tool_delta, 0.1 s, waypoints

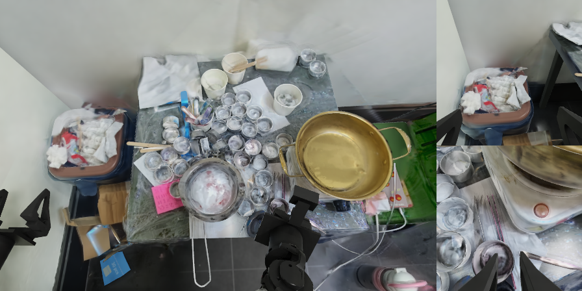R 126 560 72, 25 73 63, 93 0 -37, 21. L -419 500 99, 2 32 95, 100 1 -2, 89. Camera 600, -4 93 38, 100 4 0

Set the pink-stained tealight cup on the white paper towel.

R502500511501501500501 L500500500500500500500
